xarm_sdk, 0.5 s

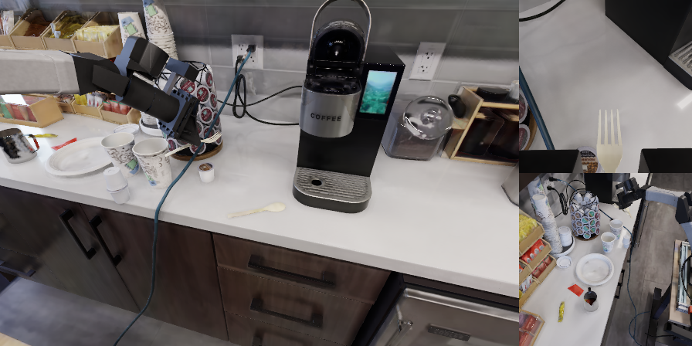R 542 -264 151, 65 -42 -64, -54 -84 1, 8. Camera 70 -580 453, 77 24 -59, 30 -95 0
arm.set_servo_cartesian([542.4, -264.0, 151.5, 178.8, -50.4, -31.5])
arm.set_gripper_position(87)

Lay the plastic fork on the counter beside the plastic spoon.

arm.set_servo_cartesian([541.5, -339.9, 110.7, 179.5, -50.8, -34.8])
arm.set_gripper_position(20)
